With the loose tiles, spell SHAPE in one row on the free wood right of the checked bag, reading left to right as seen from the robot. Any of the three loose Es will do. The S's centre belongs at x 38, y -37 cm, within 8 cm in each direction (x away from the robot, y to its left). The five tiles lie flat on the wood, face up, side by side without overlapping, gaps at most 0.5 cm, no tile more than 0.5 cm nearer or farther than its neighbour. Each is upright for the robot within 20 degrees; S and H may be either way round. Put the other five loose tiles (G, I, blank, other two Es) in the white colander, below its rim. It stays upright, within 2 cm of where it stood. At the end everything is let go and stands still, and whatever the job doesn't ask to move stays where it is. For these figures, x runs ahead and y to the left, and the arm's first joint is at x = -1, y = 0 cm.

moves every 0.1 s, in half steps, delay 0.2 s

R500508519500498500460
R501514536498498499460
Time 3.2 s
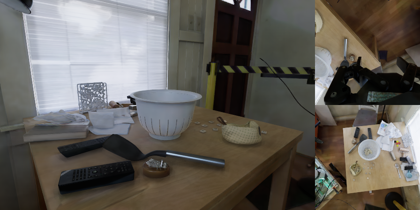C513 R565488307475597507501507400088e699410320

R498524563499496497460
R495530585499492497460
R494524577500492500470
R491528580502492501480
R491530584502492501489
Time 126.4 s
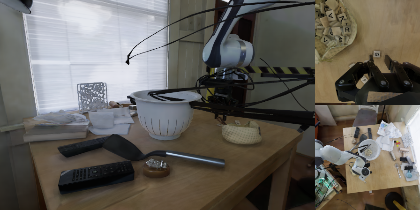C513 R570564446500600500434500575035e595425358

R502518497498506499500
R500516496
R498510496
R495506497
R494504498
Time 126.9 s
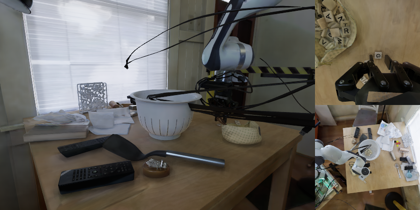C513 R571566446501600500435500576035e593426358

R492502497
R494502498
R494502498
R493502500
R494502501
hold
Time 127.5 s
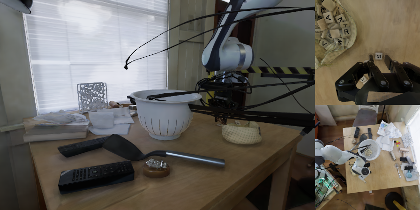C513 R570566445500600500436500577035e593426358

hold
hold
hold
hold
hold
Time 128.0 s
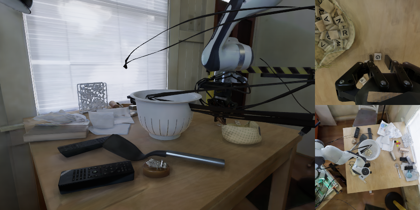C513 R570566446500600500437500577035e593427358

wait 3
R502506501501502498500
R502514504
R502518504
R501518503
R501514503
R501510503
R499506502
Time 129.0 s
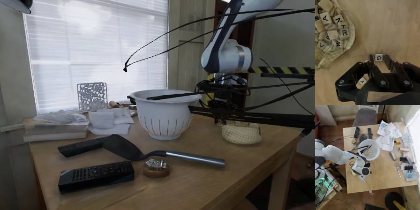C513 R570569446501600499437501577035e593428359

R498504503
R498502503
R498500503
R498500503
R496500502
R496500502501504503465
R499498502501502503465
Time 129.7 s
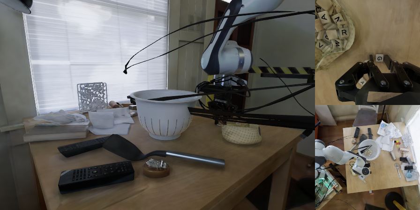C513 R570569446501600500437501578035e592428359

R500498500500502500468
R500498500500500500478
R501490498500500500483
R501482498500500500483
R490454494500500500483
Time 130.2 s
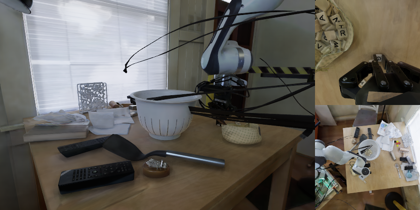C513 R570569446500600500438500578017e593428358

R480428490
R466394478
R458370466
R448354452494500498490
R443348444494500498490
R436352440492500497490
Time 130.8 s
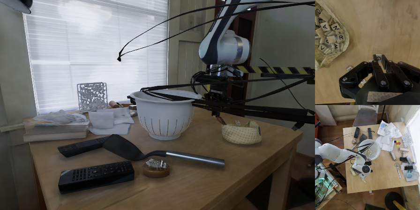C513 R562554447499600503438497579017e595422353

R433358438492500497490
R427372436493500496490
R424386437494500494490
R427414439494500494490
R433438445495500492490e509490482
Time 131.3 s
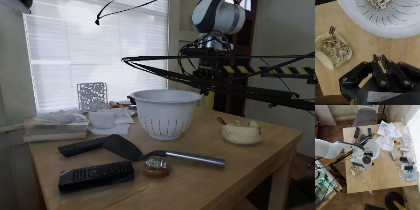C513 R545530438497600502439496579017e601413344

R453460455497500491490
R453484458497500491490
R449500458497500491490
R457508463497500491490
R455528466498500489490
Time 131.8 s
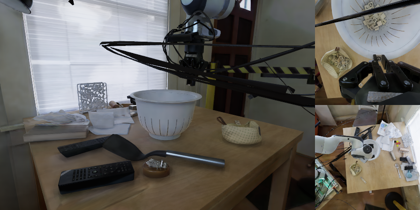C513 R530523430496600501439497579017e600413341

R455546466499500490490
R456552469498500492490
R455566471497500493490
R456572476
R455578481
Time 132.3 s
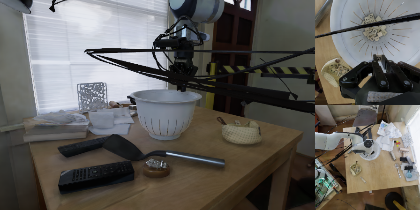C513 R521530423499600500439499579017e595418340

R459584486
R462586490
R468580491
R476556497
R481546500501498498490
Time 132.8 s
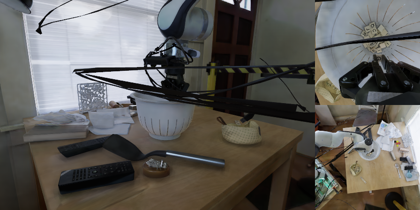C513 R514546419500600499439500579017e587426340

R483538501
R484534499
R487532499
R488528500
R490522501
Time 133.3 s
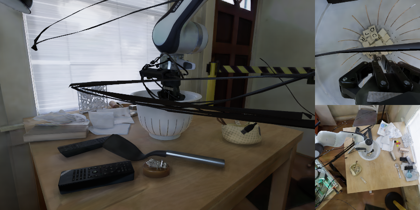C513 R511554418501600500438501579017e583432341

R492520502
R494518501
R494518501
R496520502
R496514502
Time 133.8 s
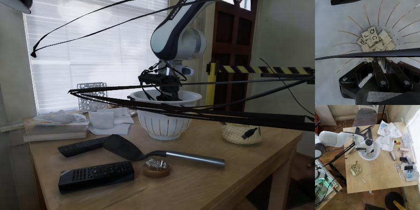C513 R510558418501600500438501579017e582434342

R496508502
R497502501
R496500500
hold
hold
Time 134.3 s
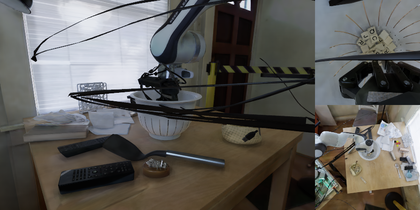C513 R510560418501600500439500579017e581435342

hold
hold
hold
hold
hold
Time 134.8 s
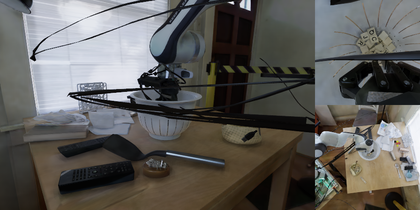C513 R510560418500600500438500578017e581436342

R500498500500500500518
R500498500500500500518
R500486500500500500518
R502476501500500500510
R503440499
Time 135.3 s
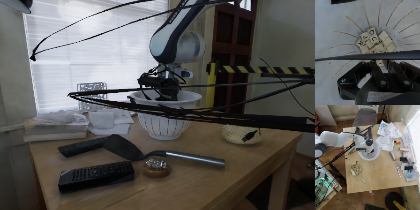C513 R510560418500600500438500578034e581435342

R506406499
R510374492
R513352487
R520348484
R522350484499502494500
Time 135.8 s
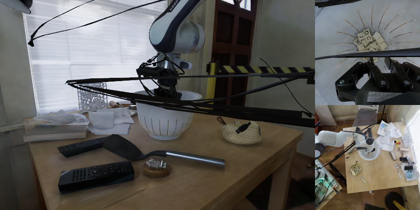C513 R507547420498600501437498578035e584431341

R525368483499504494500
R525384483498504492500
R526412486498504492500
R525434487501504491500
R524462489501504491500
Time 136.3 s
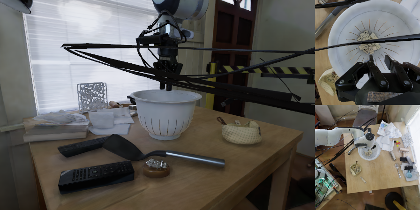C513 R507523419496600499436498577035e591421339

R524478489501504491500
R523488491501504491500
R523490491501506491500
R522490492501506491500
R522490492501504491500
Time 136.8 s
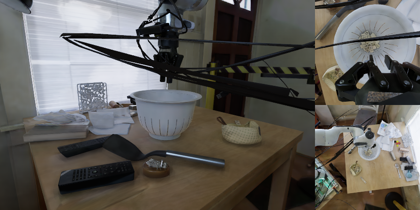C513 R507519419496600499436498577035e593419339

R517490492502504494500
R512492493
R508494495
R508500495
R507502497
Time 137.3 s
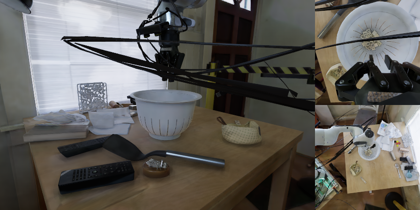C513 R509518418500600500438500579035e593418338

R506504499
hold
hold
hold
R496500502
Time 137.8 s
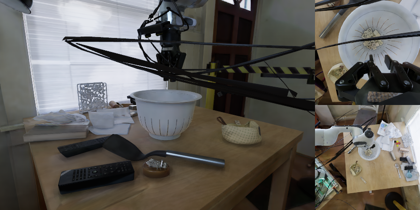C513 R510518418500600500439501579035e594418338

R496500502
R496500502
R496500502
R498500503
R498500503
R498500503
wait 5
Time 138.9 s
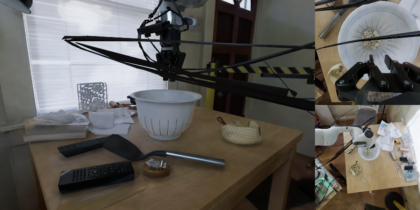C513 R510518418500600500438500579035e594418338

hold
hold
hold
hold
hold
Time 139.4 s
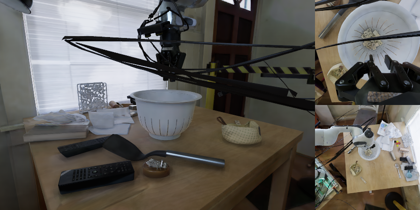C513 R510518418500600500438500579035e594418338

hold
hold
hold
hold
hold
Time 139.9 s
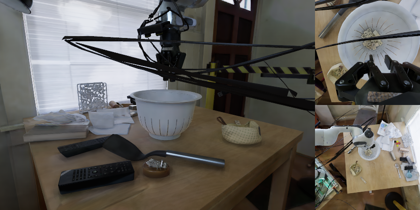C513 R510518418500600500438500579035e594418338

done
